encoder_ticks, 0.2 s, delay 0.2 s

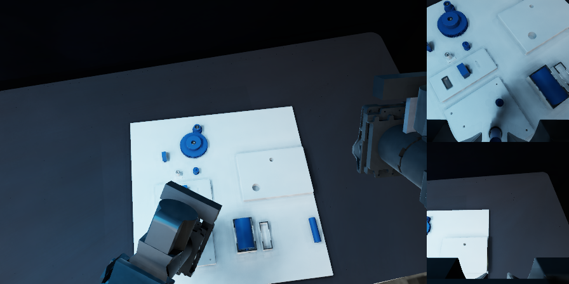R joints -9 73 71 -43 -1 -1, 328 -298 222, 70 -9 -71, -13 -99 0, 26. L joints -40 92 53 -17 0 0, 276 22 55, 44 -36 -82, -64 -77 0, 34. Camera 152 -4 769, 41 -10 -91, -23 -97 0
1948,2881,2861,1555,2037,2039,26,1593,3090,2655,1849,2048,2051,34

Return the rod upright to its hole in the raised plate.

1948,2881,2861,1555,2037,2039,26,1592,3109,2647,1859,2050,2049,34
